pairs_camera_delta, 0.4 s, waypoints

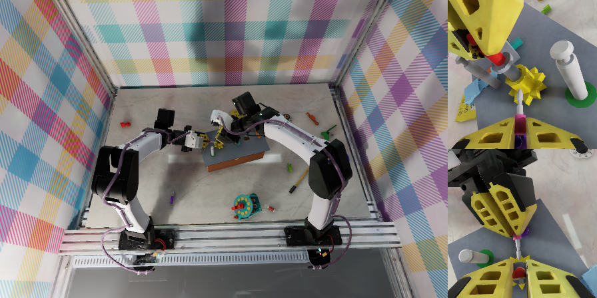R -18 -51 932, -68 23 69, 21 -85 49, 9. L -70 -31 973, 90 10 43, -11 99 1, 8. Camera 959, -1 -49 -87

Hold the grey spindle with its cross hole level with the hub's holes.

R: position x=+0 y=+0 z=+0 rotation rx=+0.0 ry=+0.1 rz=+0.0 grip=-9 | L: position x=+7 y=+0 z=-1 rotation rx=+0.3 ry=+0.1 rz=+0.1 grip=-8
